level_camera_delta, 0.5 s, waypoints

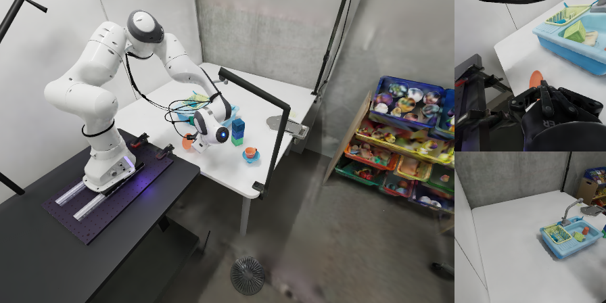R -200 751 857, -52 58 62, 85 32 41, 2. Camera 848, 0 71 70, 100 1 0

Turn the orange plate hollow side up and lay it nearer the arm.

R454493546473530536498
